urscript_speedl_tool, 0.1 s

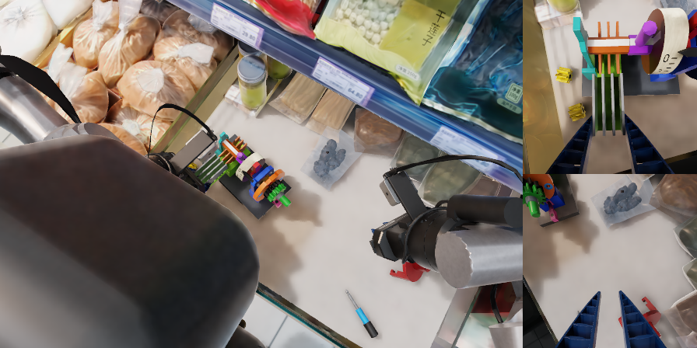R 224 746 151, -22 93 31, 89 6 46, 23. L -128 802 267, 36 86 36, 70 0 -71, 36. Camera 886, 0 94 33, 100 0 0

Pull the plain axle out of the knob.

speedl(in_tool([-0.116, 0.069, 0.015, -0.20, -0.88, -1.16]), a=5) # right
rq_move(199) # right
speedl(in_tool([0.004, -0.003, -0.003, 0.00, 0.00, 0.00]), a=5) # left
rq_move(255) # left
